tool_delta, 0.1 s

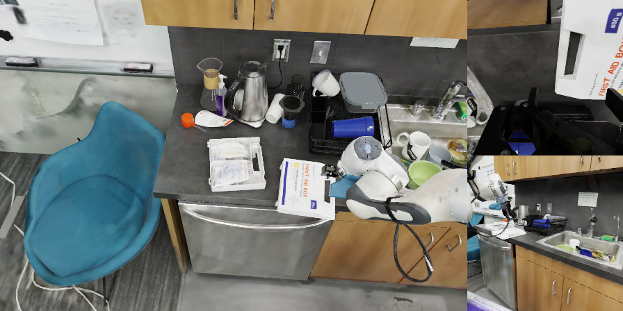R 369 1077 745, 7 93 37, -99 1 16, 88. Camera 1208, 0 79 62, 100 0 0

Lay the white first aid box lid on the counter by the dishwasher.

R498502500500499500500
